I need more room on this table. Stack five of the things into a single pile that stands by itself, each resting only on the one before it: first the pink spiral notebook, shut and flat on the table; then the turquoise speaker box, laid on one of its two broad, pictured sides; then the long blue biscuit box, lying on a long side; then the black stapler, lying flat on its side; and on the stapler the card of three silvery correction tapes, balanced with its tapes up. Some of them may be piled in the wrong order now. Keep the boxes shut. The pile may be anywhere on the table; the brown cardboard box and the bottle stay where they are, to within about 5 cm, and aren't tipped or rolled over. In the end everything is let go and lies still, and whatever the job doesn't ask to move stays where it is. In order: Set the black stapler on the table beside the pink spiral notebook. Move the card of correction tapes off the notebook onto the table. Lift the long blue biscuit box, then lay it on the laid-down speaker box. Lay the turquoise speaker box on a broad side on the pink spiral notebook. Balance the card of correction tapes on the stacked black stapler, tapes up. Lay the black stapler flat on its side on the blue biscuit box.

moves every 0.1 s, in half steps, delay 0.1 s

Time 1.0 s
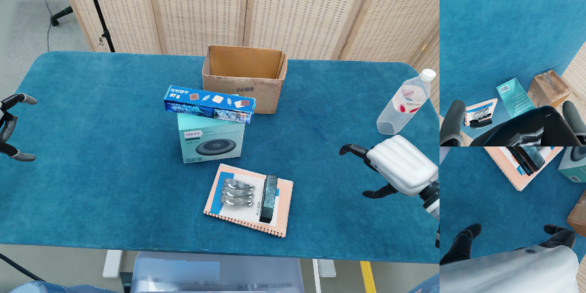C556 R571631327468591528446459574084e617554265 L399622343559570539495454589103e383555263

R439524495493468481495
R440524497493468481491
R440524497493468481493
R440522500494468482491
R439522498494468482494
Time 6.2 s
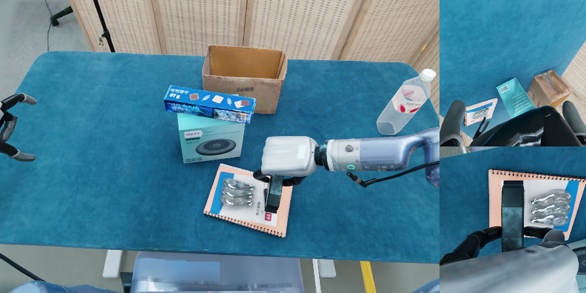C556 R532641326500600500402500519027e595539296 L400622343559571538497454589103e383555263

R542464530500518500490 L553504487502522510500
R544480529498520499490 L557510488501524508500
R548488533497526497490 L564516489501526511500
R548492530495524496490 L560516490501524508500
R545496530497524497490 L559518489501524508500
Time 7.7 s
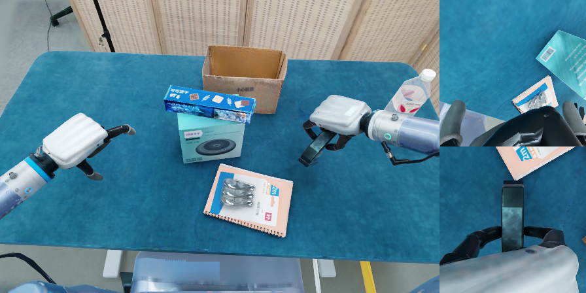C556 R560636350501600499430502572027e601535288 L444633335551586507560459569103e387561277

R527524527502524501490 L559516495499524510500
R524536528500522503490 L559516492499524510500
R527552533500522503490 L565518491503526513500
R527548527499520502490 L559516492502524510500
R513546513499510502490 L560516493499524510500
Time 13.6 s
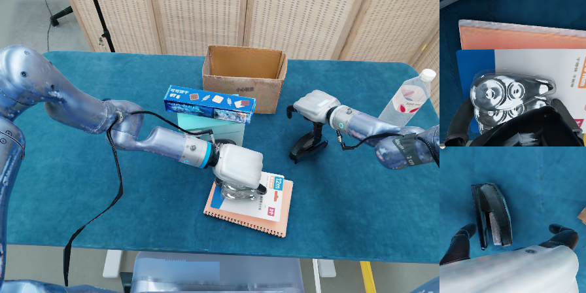C556 R558657375500600500448500585097e593559301 L513656329496599483598501480082e436561317

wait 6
R485474493499504502500 L475494487500492500490
R472448487499508502500 L451488475500486500490
R460432485499510504500 L435488472497482500490
R476456488500506503500 L458492485497486500490
R476462485500508503500 L454500483499486502490
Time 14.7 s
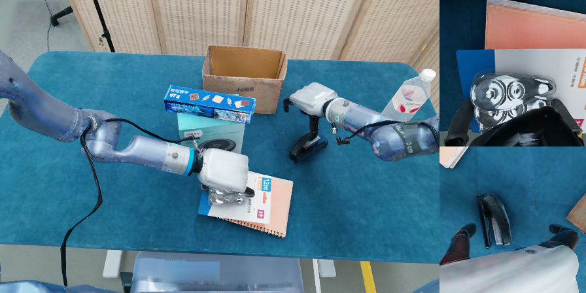C556 R553648374499600501452499588097e591550302 L504654325498599483599500489082e426558314

R469454481502512504500 L443500478500484503490
R453440481503516505500 L428504471499480504490
R472462487502510504500 L454502483499486502490
R470464486502512504496 L453504484499484502490
R464454483505518504500 L440502484500482503490
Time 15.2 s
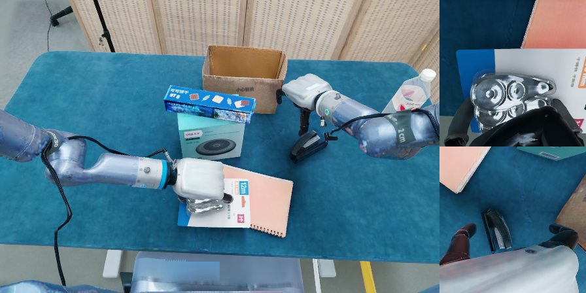C556 R545638370496600503461496592097e585540303 L492654319499599484600502501082e412557308

R447444482505518507500 L427506475499478504490
R468464489503512505500 L450504485500484503490
R465464492503512505494 L452506489497482503490
R456458490503518505494 L441504492500478503490
R438448487505518507500 L428508489500474503490
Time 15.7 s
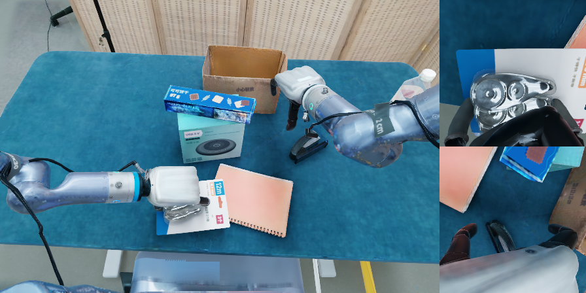C556 R536627367492599507475491596093e576534304 L477655316499599484598504517082e401557299

R459468489503512505500 L452506491499484502490
R458474491499512504494 L459504499498484499490
R450470492496518505494 L454502508501478498490
R429458495499518507500 L441508508502474501490
R454472496499512504500 L462506505500482500490
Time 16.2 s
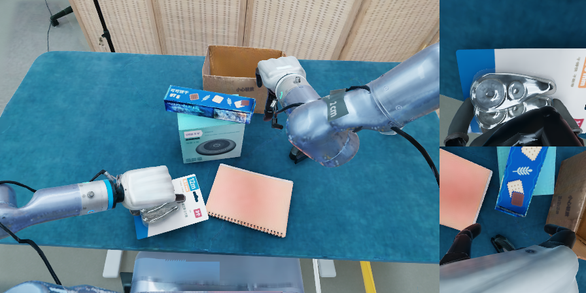C556 R523618365488599509490490599086e562528305 L464656316501599484594505535082e393558290

R453480500495512503493 L470504514500484497490
R442482507491518505493 L464506524501480496490
R420476506491518508500 L457508529503474497490
R448486503492512506500 L475504518501484498490
R450502507493514505500 L479504525500484497490
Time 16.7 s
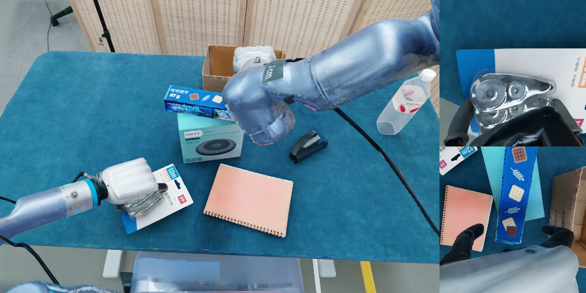C556 R509612366486599505504495600079e548527304 L455657320506599486586502551082e390559284

R444514513493520505500 L475508539500478497490
R424518512495520506500 L469510547500472497490
R457512508497512503500 L476518548500476497490
R483504501 L483524546500480497490
L488522537500484497490
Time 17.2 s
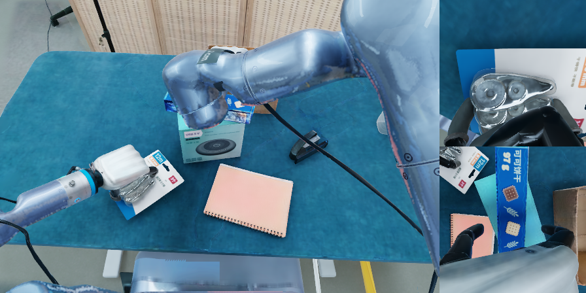C556 R497615368483598503517500599079e536533304 L448660331511599487575501566082e389563283

L491518529500488497490
L494514523500490500490
L498516512
L503518503
L501518498
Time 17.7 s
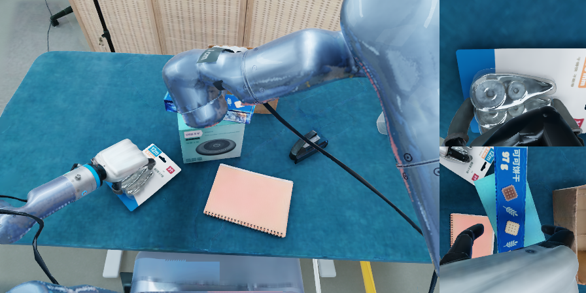C556 R498615369483598503517500599079e536533304 L446664337513599488569500573082e391568284

L501516498
L501514498
L501514498
L501514498
L501508498
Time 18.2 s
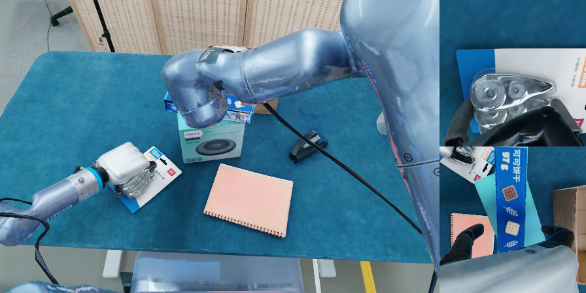C556 R498615368483598503517500599079e536533304 L446668337513598488568500573082e391571284

L503502497
hold
hold
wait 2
R497526500 L501500498500500500525
R492550501 L501500498500500500525
